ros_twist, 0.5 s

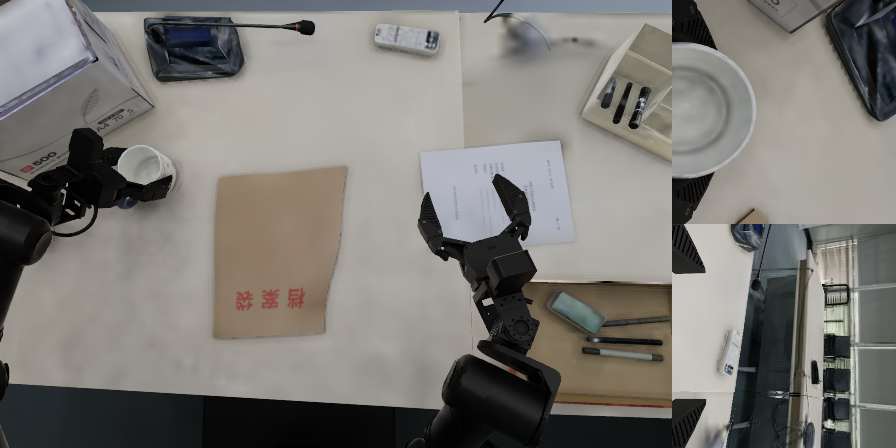R 478 -346 235, 93 25 -28, 26 -97 -1, 108. L 559 252 33, 45 -31 -84, -57 -82 0, 94. Camera 295 -196 977, 15 6 -99, 1 -100 -6

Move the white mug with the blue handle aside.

right_twist: {linear: {x: 0.003, y: 0.015, z: -0.009}, angular: {x: -0.11, y: 0.02, z: 0.03}}
right_gripper: {position: 0.084}
left_twist: {linear: {x: -0.001, y: 0.000, z: -0.003}, angular: {x: 0.00, y: 0.01, z: 0.00}}
left_gripper: {position: 0.108}
